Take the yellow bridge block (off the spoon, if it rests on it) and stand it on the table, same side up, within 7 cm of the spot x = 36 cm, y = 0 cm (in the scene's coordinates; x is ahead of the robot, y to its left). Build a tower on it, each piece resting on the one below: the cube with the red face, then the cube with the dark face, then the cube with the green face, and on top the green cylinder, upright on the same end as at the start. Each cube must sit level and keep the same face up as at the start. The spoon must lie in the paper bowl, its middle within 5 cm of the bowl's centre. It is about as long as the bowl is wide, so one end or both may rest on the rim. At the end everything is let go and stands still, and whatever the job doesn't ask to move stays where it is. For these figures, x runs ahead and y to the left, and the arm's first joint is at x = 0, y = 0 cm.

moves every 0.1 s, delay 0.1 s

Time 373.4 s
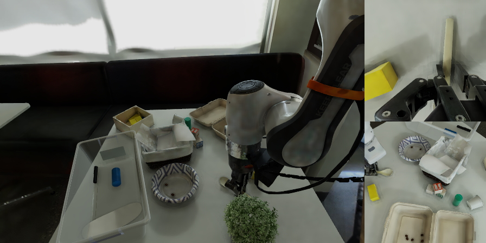C535 R537637342505600495430500428010e596478327

R503497500500501500490
R503497500500501500491
R503497500500501500491
R503497500
R503497500
R503497500
R502497501
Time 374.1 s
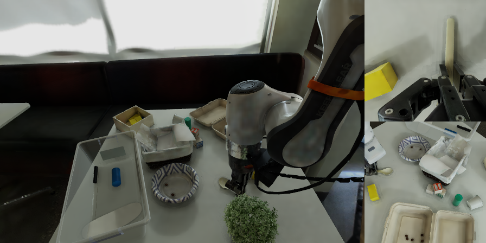C535 R537637342505600495430500428010e597478327

R503483500
R504469499
R495460500498493498491
R487456502497486496491
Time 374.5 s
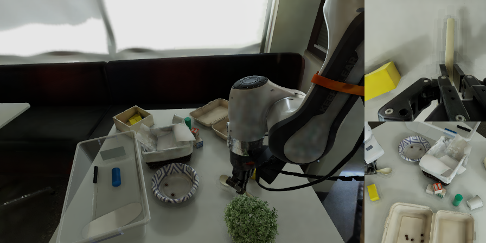C535 R537630343505600495431500428010e600475324

R477460505496480494491
R468466506495476493491
R463473506494474492491
R460479506493474492491
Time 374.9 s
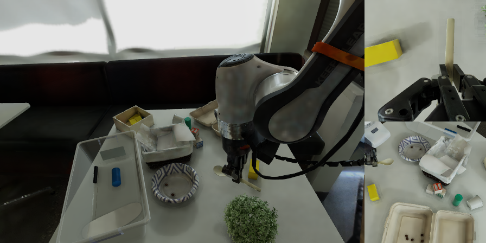C535 R531620345511599496445502416010e603473320

R458485506492474491491
R457490506493473490491
R455494506494473490491
R453497506494473490491
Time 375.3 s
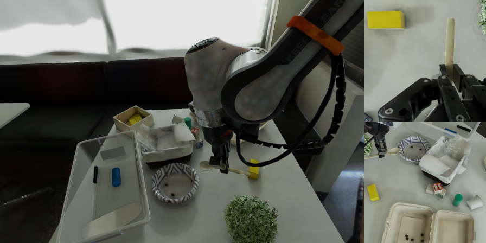C535 R522612346520598496467503405010e599475322

R452500507495473490491
R451502508495473489491
R451506509496473489491
R450510509497473489491
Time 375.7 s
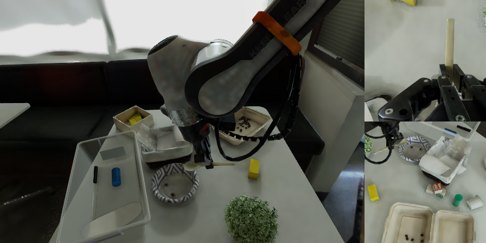C535 R511609348529596501493503400010e590482327

R452519510497473489491
R455526510498474489491
R464535509498480491491
R474540508498486493491
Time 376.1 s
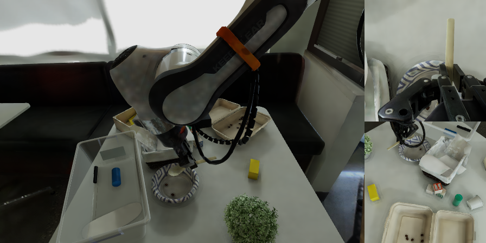C535 R500612349536593509518502402010e580491329

R482539507499491494491
R487534507499493495491
R490525506499495496491
R491521505499496497491
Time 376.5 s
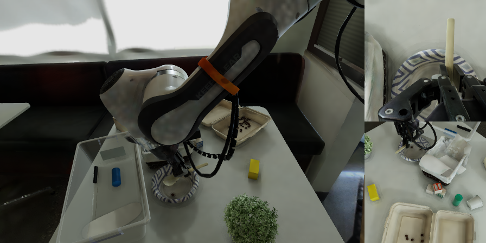C535 R496621350538592510524501403010e574499331

R493518505500497497491
R494517504500497497491
R495518504500497498491
R495519503500497498491
